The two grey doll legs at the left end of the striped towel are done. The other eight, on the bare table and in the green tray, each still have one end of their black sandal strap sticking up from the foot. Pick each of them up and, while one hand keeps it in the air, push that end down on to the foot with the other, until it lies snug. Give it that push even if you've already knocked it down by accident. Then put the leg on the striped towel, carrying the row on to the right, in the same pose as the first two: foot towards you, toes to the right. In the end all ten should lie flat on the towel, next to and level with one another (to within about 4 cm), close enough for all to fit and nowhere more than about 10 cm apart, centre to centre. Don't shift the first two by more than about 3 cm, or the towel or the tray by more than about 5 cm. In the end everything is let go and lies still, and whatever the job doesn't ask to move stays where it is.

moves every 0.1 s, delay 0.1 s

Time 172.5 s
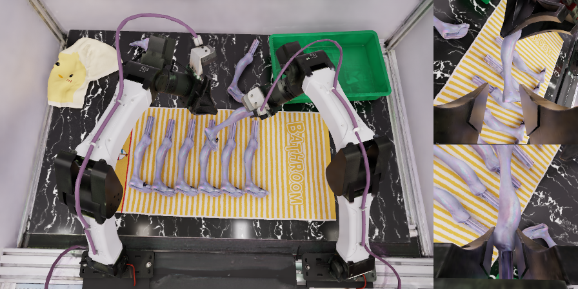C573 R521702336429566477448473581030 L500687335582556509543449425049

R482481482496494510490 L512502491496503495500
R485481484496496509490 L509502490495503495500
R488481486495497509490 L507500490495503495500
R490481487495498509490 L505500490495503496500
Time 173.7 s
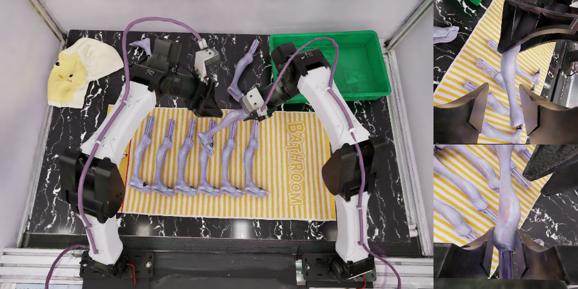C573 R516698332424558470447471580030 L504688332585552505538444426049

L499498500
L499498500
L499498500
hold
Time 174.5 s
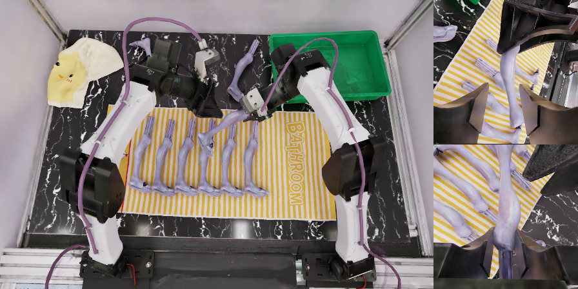C573 R516698332424558470447472580030 L504688332585552504538444427049

L500498501
L499498501
R501502501
R501502501
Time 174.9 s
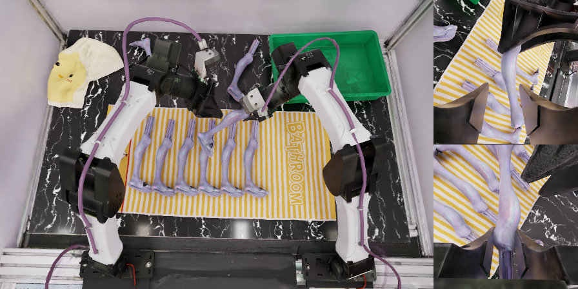C573 R516697332424558471447471580030 L504688332585552504538444427049

R501502501
R501502501
L510507497
L520516494
L527522492
L529522494503499500500
L525515500505498499500
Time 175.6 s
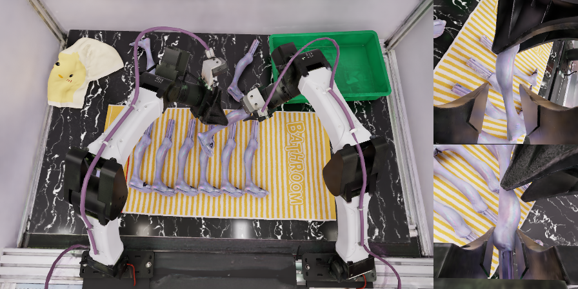C573 R516697332424558471447471580030 L510695327585553500537441428049

L519511505506497499500
L512503509506497499500
L507499510506497499500
L503497509505497499500
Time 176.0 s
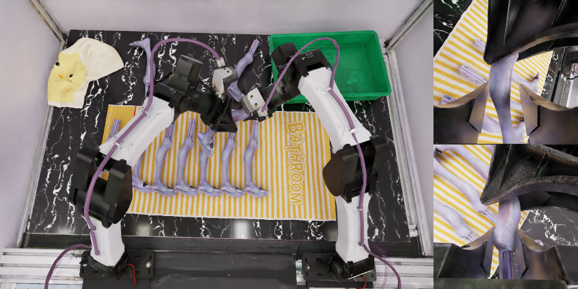C573 R516697332424558471447471580030 L514698326585552502537442428049

L501499508504498500500
L500499506504498500500
L500498506504499500500
L500498505503499500500
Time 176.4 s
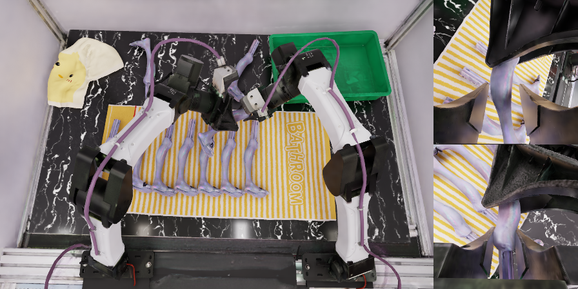C573 R516697332424558471447471580030 L515699327585552504538443427049

L500498503
L500498502502499500460
L500498501501500500460
R500502499 L500499500500500500462
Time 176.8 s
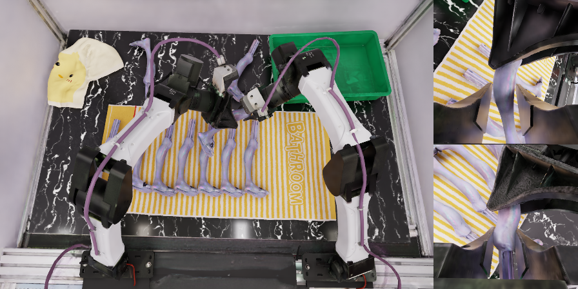C573 R516697332424558471447470579030 L515698328585552505539444427026

R500502499 L500500500500500500474
R500502499 L500500500500500500474
R500502499 L500499500500500500475
R500502499499500499523
R500502499499500499523
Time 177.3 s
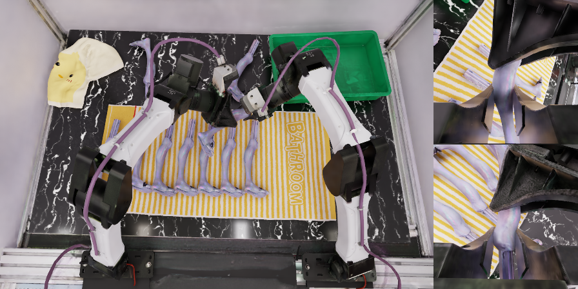C573 R516697332424558471447470579030 L515698328585552505539444427026

R500502499499500499522
R500502500
R500502501
R500502501
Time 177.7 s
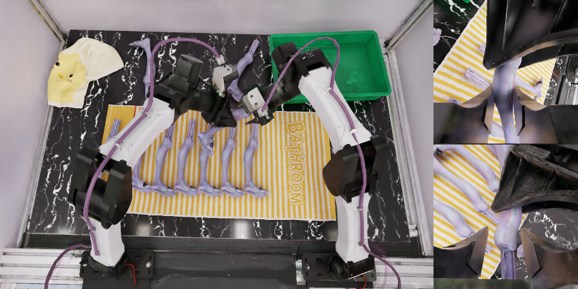C573 R516697332424558471447471580052 L515698328585552506539444427026

R500502501
R505489505503500501500 L498499500
R511475509505500501500 L496499500
R514467511507500502500 L495498500500499500490
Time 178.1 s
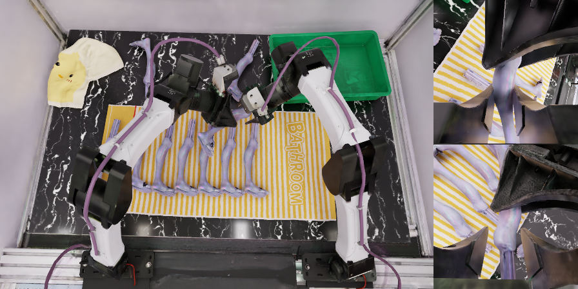C573 R516695333424558471447470579052 L515698328585552506539444427026

R516463512510501501500 L485497501501495501490
R518463512512503501500 L474497500500491502490
R514465507514507498500 L472503499500485505490
R511464498514511494500 L475505502500479506490
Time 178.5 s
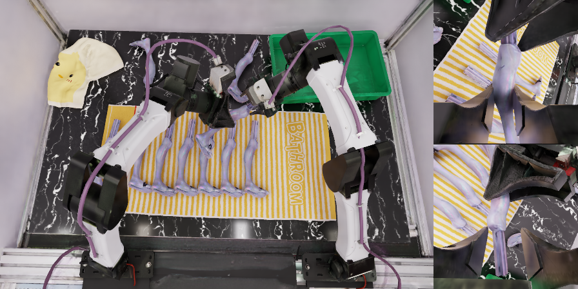C573 R520688336424560477449466579052 L510697326584553510543445428026

R506465486514517492500 L494504504503477506490
R501466482516522492500 L511502504504478505490
R495478480515526495489 L518500507504482503490
R492488485515529498489 L520500507503487501490
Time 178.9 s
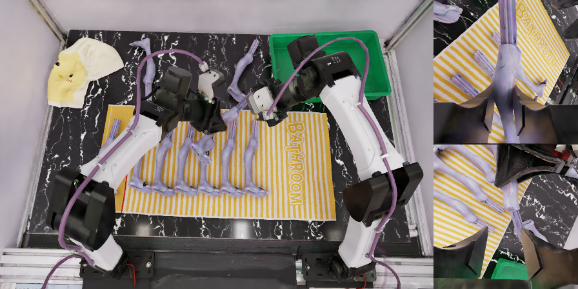C573 R522681326428569492457465583049 L510698324577559525559450437026

R493496492514531503483 L510501510503490500490
R493498496514532506491 L502501511502492499490
R492497497513532511485 L498501510502494499490
R491494496513532515491 L499500508502496499490
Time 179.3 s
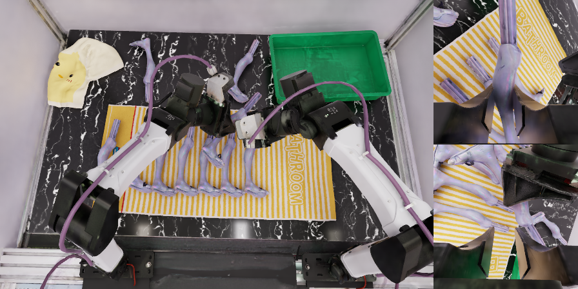C573 R521686316431571513478462590031 L513698324575559530563450440026

R491491495513530520486 L499499507502497499490
R491489495512529523492 L500499507502498499490
R491487494511527526487 L500499506
R491485494511526528492 L499500504
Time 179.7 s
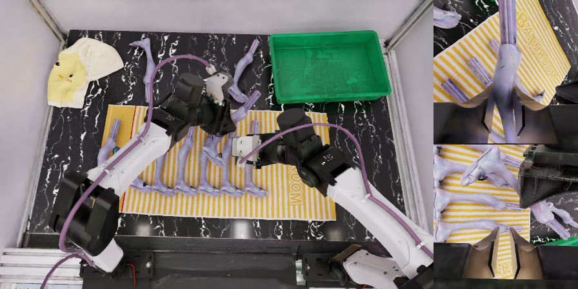C573 R520691308429562533505458591015 L513698325575558532563451440026

R493484492509524530486 L499501503
R495482490508523531491 L499502501
R491479496507520531500 L498501501
R486478502507518530500 L498502500
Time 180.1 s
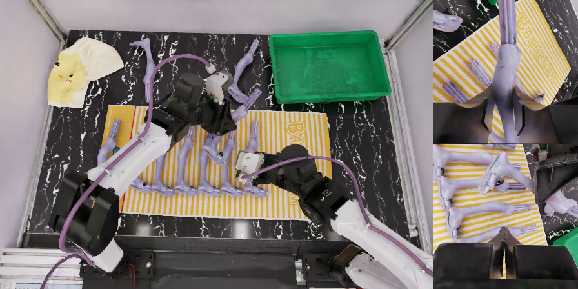C573 R519695300426548547530461587000 L514698326575557532563451440026

R481478512508514525500 L498502500
R482479518508510519500 L499502500
R484482520507508514500
R487483518507506511500
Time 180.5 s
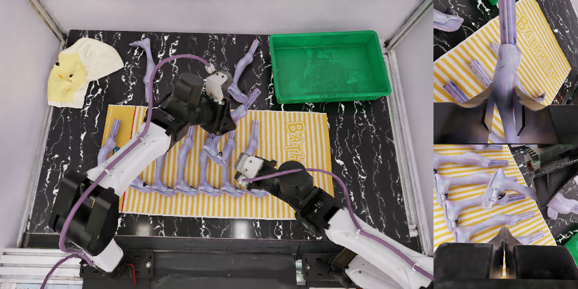C573 R514695301424538553542466584000 L513698326575557533563451440026

R488481515507505510500
R488478514508504509500
R488476515509503509500
R487474515509503509500
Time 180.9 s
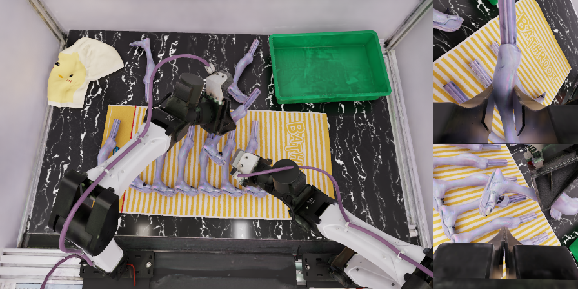C573 R512697303425537554544468584000 L513698326575557533563451440026

R487474515509503509500
R489473513509503509500
R492473512509503508500
R494473511509503508500
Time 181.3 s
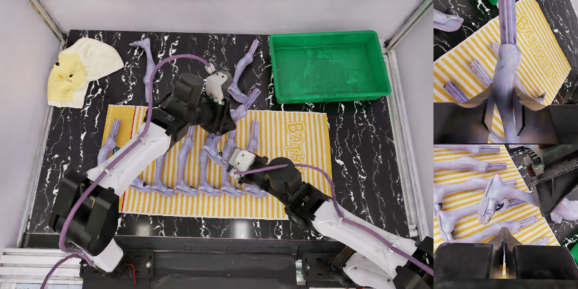C573 R510698304424536555545468583000 L513698326575557533563451440026

R495473510508503508500
R495474509508503507500
R495475509508503507500
R495476509508502507500
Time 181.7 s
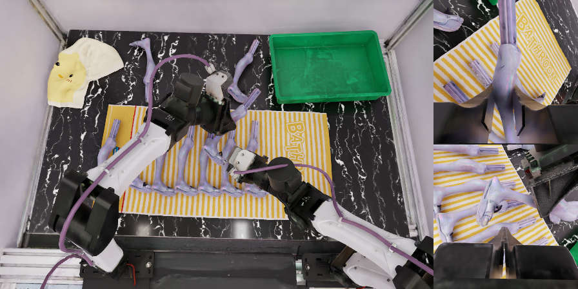C573 R509696305425534556546467582000 L513698326575557533563451440026

R496480507506502506500
R498486505505501504500
R499491503503501503500
R500495500
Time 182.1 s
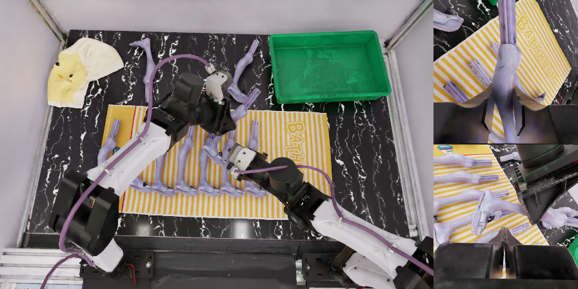C573 R508691307424528559549465580000 L513698326575557533563451440026

hold
R501501498
R501502498
R501502498
R501502498
R501502498
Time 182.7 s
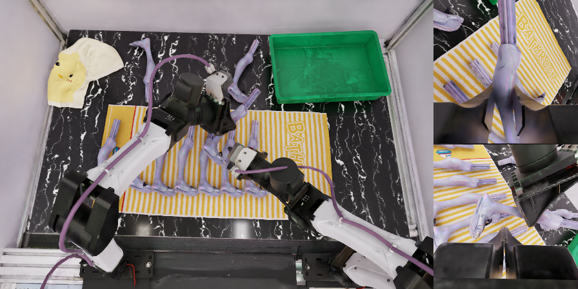C573 R508690308424526560550464579000 L513698326575558533564451441026

R501503498
R501504499
R501504499
R501505499
R501504499
R501504499
R501504499
R501504499
R494503502499499498500
R488502506
R487502507
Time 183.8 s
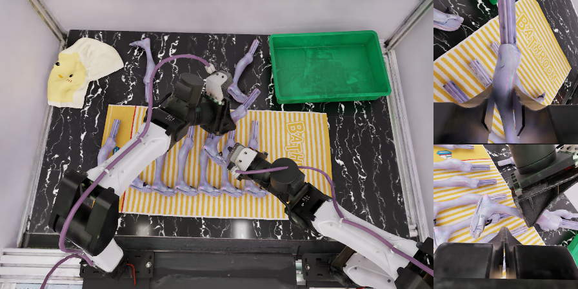C573 R508691307424527559549464579000 L513698326575558532564451441026

R486500505
R489498502
R489497499
R488497499
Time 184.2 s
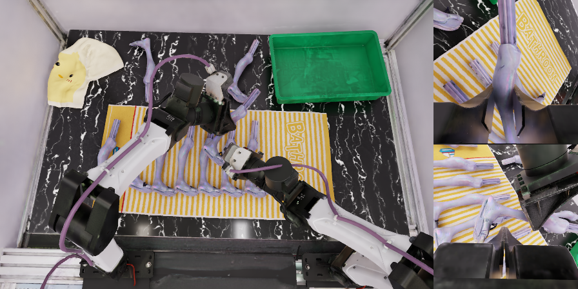C573 R505692307423528557547465581000 L513698326575558532564451441026

R490497501
R491497502
R490497501
R488496500 L500498501
